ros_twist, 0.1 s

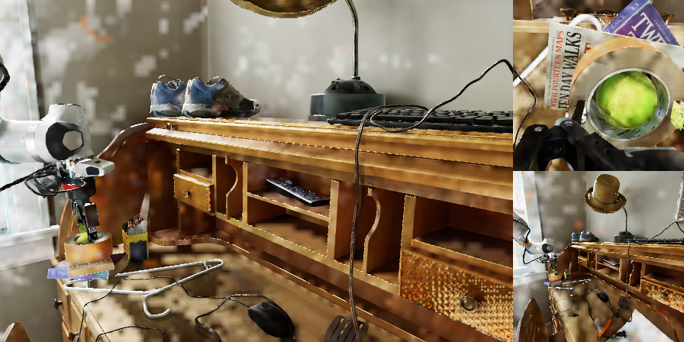R 669 237 109, 6 -2 -100, 20 98 -1, 78. Camera 236 -655 453, 78 59 -18, 61 -80 1

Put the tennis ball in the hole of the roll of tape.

twist: {linear: {x: 0.004, y: 0.003, z: 0.151}, angular: {x: 0.00, y: 0.00, z: 0.00}}
gripper: {position: 0.078}
